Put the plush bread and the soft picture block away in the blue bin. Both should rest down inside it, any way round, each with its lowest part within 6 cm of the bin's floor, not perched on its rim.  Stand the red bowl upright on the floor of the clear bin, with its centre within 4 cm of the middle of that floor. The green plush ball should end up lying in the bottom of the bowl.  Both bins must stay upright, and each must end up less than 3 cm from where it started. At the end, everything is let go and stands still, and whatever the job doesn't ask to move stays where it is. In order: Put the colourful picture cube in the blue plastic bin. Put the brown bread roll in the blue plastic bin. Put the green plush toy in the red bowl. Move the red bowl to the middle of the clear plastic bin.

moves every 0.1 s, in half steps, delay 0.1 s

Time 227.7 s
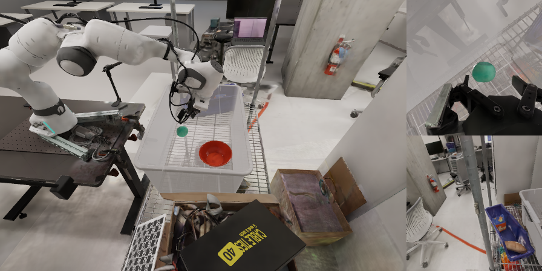C546 R472662429456589509562523575088e389560415

R470584492
R476568495
R484554496
R491538496
R495526496
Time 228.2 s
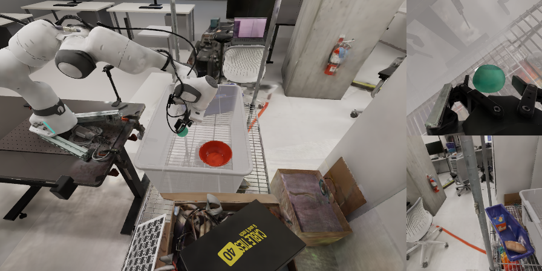C546 R467674428456589510562523575088e389561413

R498516497497498499460
R502510496497498499460
R502506496497498499460
R502506496497498499460
R502506496497498499460
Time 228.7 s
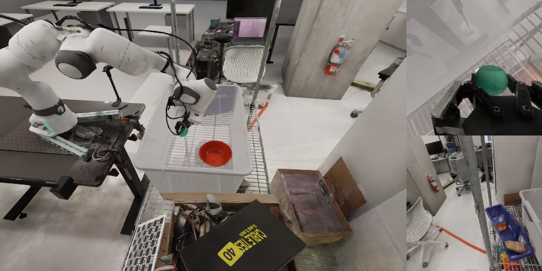C546 R466676428456589510563523575060e389562413

R502506496497498499460
R502506496497498499460
R503506498497498499460
R503504501
R504504502
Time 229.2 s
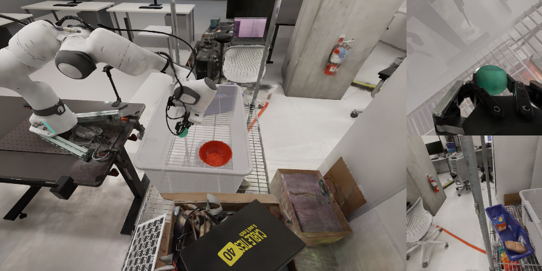C546 R466676427456589508562524575060e389562413

R502502503
R502502503
R510472497500498496490
R516442491500496493490
R531402473497490488490
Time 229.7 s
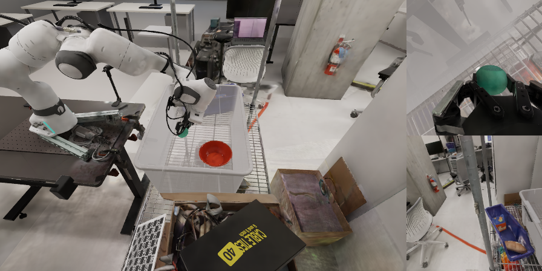C546 R468675427457590508561523575060e389560413

R539368459498486485490
R550362439496482481490
R555372427498478480490
R554406421496474477490
R555438422494470473490
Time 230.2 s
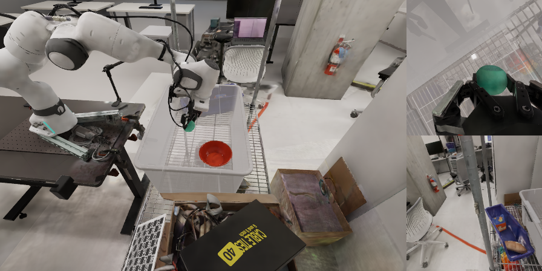C546 R480655418470595501556517581060e387553412

R541466442496476477490
R538482446495476480490
R539488443495476480490
R548488435494474478490
R553488428493474476490
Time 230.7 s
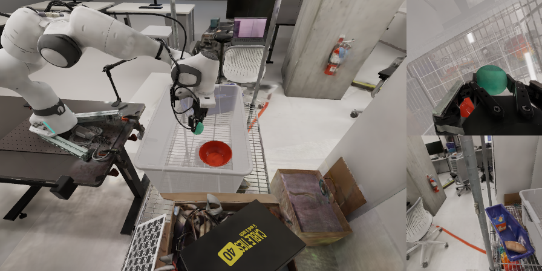C546 R491652407487599494546512588060e386550409

R557490423493474476490
R558494420493474476490
R541498442495480484490
R543504443496478481490
R553508440495474475490
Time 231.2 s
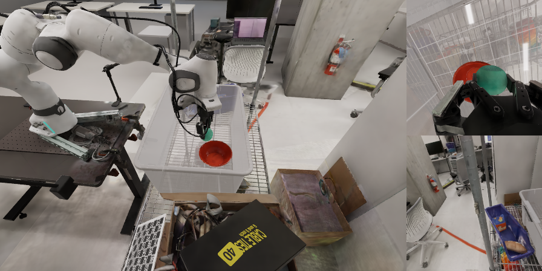C546 R501652395502599490536509593060e385551405

R549506444494476478490
R542520444494480482490
R537530449495482484490
R535552457496488489490
R533566460496492493490
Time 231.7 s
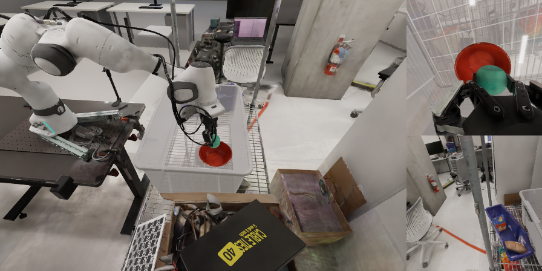C546 R509656387516598488526507596060e386556402

R526554469498494497490
R524552477
R521544481
R519538485
R516534488
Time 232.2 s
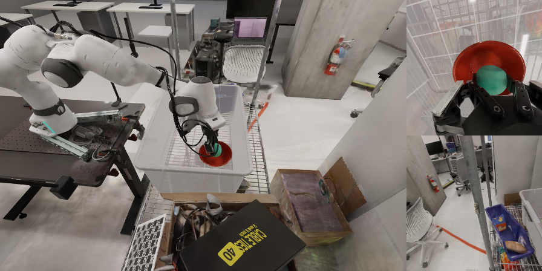C546 R511668385517598489524506597060e387564401

R515520489
R514516488
R513512486
R513512486
R511512487
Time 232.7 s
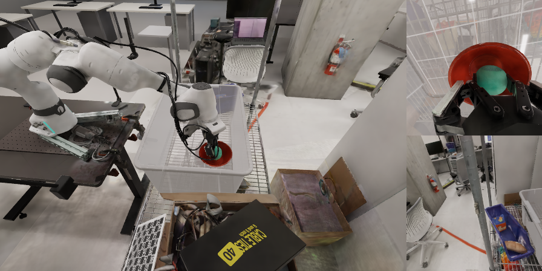C546 R511672385517598490524506597060e388569401

R511512487
R511510487
R511510487
R511506487495498499519
R510502485495498499519
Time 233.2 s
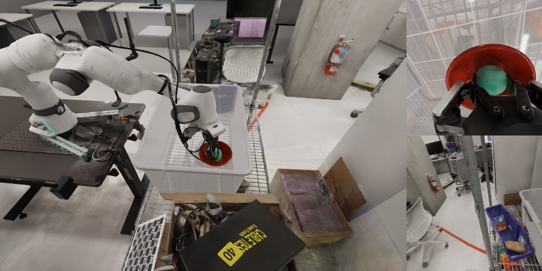C546 R512675385517598489524506597060e388572402

R508500486495498499519
R508498486496498498512
R508496486
R506496487
R506496490
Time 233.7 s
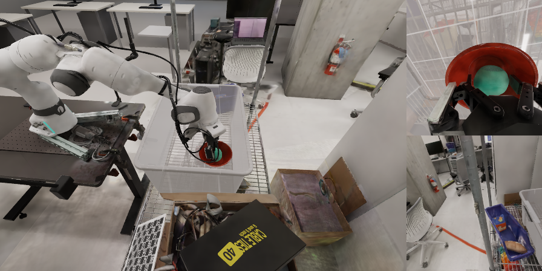C546 R512675384518598488524507597079e389572402

R504498495
hold
hold
hold
hold
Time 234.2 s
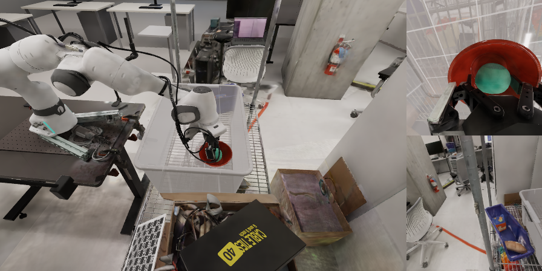C546 R513675383519597487523508597079e389573402

hold
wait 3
R498470501
R498440504
R493408516499498503500
R485384530497494506500
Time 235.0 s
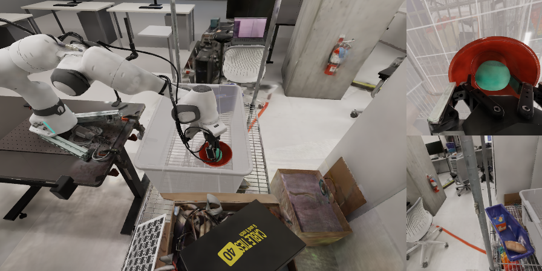C546 R515671383521597487523508597079e389571403

R471406549490484515488
R457436562482472524488
R449470571475466528481
R447492572470462529490
R448504562468460528481
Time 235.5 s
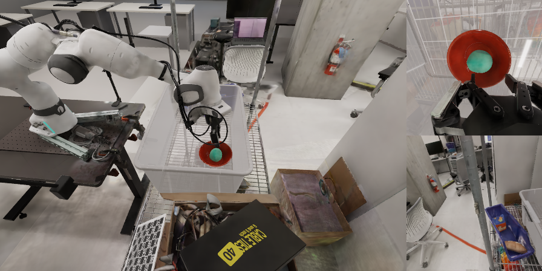C546 R514659394516597482507517598056e389563408

R451506551466460529490
R455508535468464525485
R462512522471470521494
R469536502479480516495
R475558484486490512500
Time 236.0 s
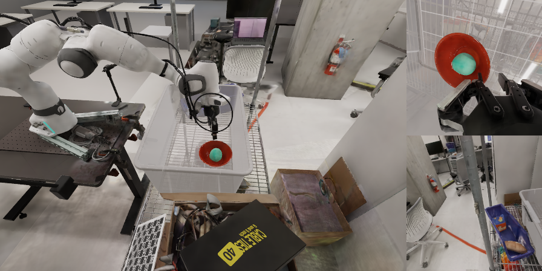C546 R510663405510595470483532593040e390564416

R481562472491496508500
R490556467491498505500
R498536473494498501500
R505522481
R508508486496498500460
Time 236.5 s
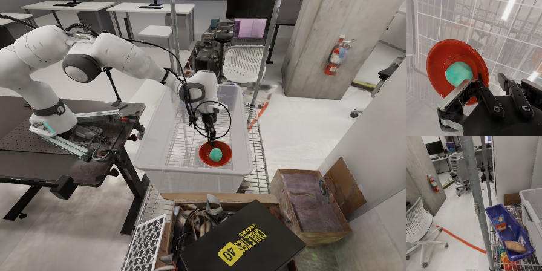C546 R507673402507594467480533592040e391569416

R507500489496498500460
R506498490496498500463
R502498492496500500474
R499498494496500500484
R497500495496500500493
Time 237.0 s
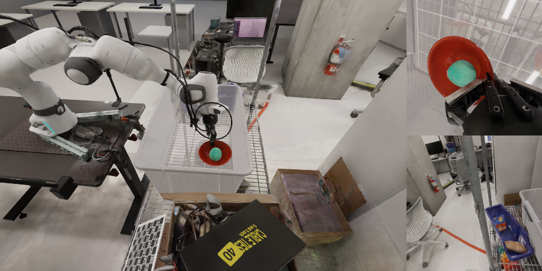C546 R508673401508594467479534592008e391570416

R495502496497500502493
R495502496498500501493
R496502498
R495500499
R496500500
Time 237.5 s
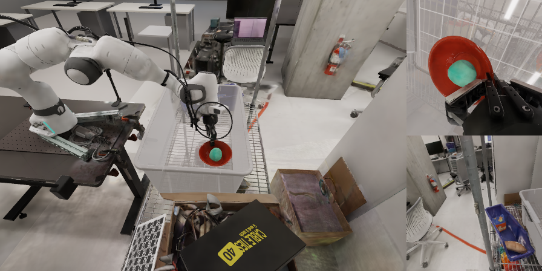C546 R509673400508594466478535591008e391570416

R496500500
R490474503
R487446505500504500493
R471430517498512501493
R453420527498520501493
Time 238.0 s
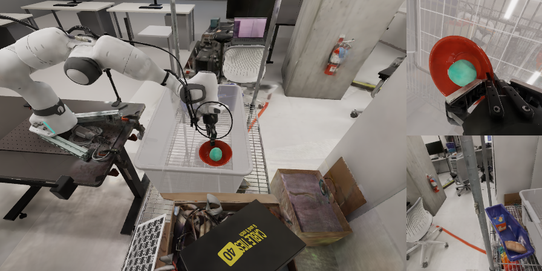C546 R509671401508594466480535592007e391568416

R431432537499532503493
R415450544498540504493
R414470543498542504493
R421486539499542503493
R434506526499530503493
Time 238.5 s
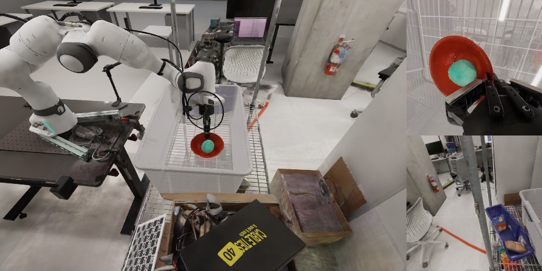C546 R500665409501594465501535594007e389559418

R446520515499520503493
R461526504499510503493
R472528500500506500493
R485520497
R495514499
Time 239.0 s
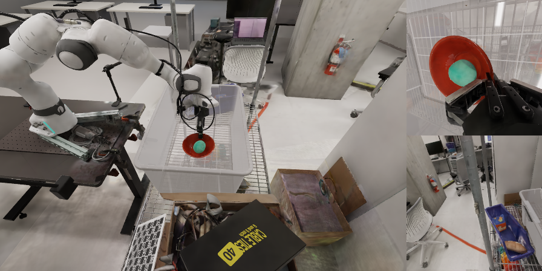C546 R493671411495593464507536593007e389557419

R500506500501502497533
R503500501501502497533
R504496500500502496532
R504496500500502496522
R504496500500500496512
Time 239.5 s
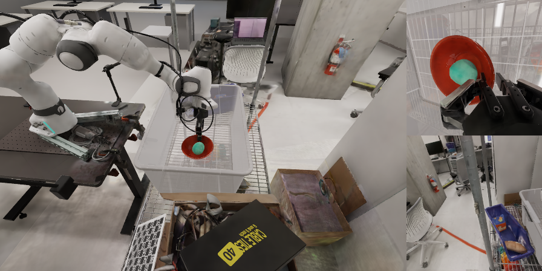C546 R492673410495593464507536593038e389558419

R505496501
R502496503
R499494503
R497494502
R496494500
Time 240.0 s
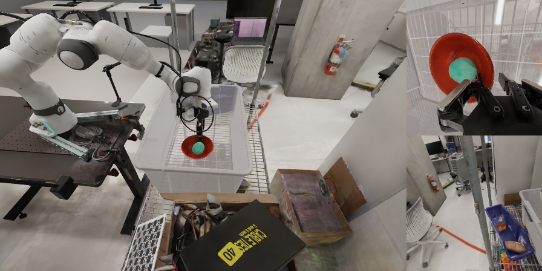C546 R494673411497593464508536593041e389558420

R495494499
R495496499
R496498500
R497468511
R499440522
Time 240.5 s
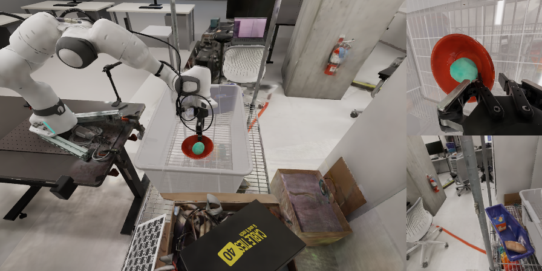C546 R493672411497593464508536593041e388555420

R500396528506500499510
R497362532513500499510
R488342523521500500518
R481334511525498499509
R477334500528496500517
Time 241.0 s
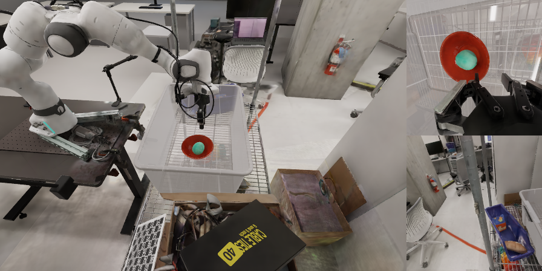C546 R496649416502596472512528595061e384543419

R474338494528494500509
R473342497528492500517
R473346502530492499509
R477346504530492499517
R480346505530490499509
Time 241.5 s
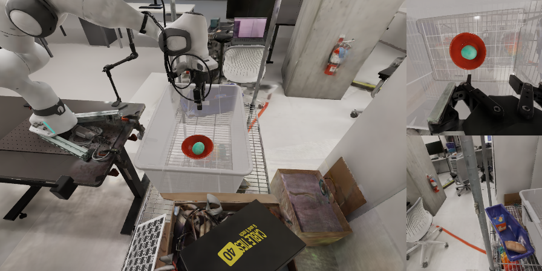C546 R495618415507599490513509599080e374527413

R483394503519490501508
R488440503511492503500
R490482503505492504500
R494504506505492504500e506510483
R498508504503492505500e508512482
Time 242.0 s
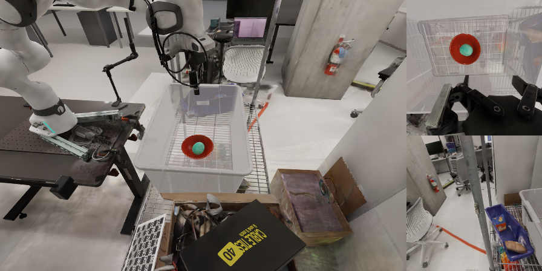C546 R492604416508600497512502599088e368521410

R501502497502494503500
R504500491501494502500
R508500493
R509500495
R509498499
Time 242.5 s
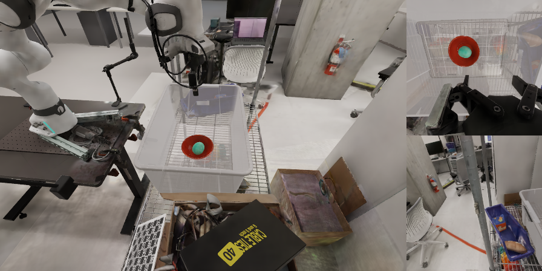C546 R491605415507600499509500600088e368521409

R508498502
R506498503
R504498500
hold
hold
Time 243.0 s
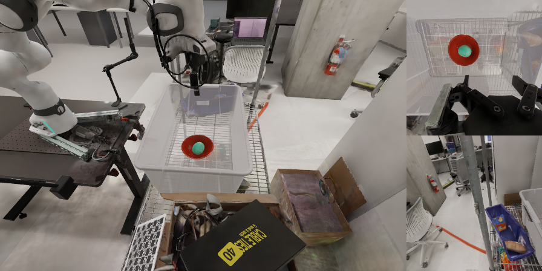C546 R493605415507600499508500600088e369522408

hold
hold
hold
hold
hold
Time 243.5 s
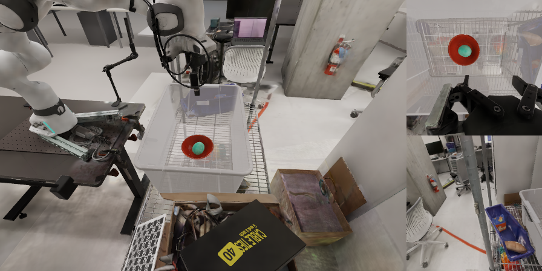C546 R493605415507600499508500600088e369522408

hold
hold
hold
hold
hold
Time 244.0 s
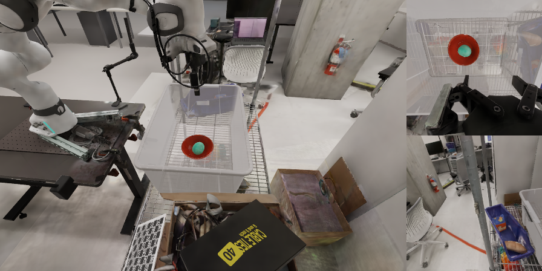C546 R493605416507600499508500600088e369522408

hold
hold
hold
hold
hold
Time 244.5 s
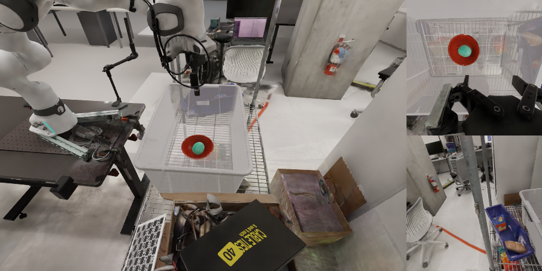C546 R493605416507600499508500600088e369522408

done
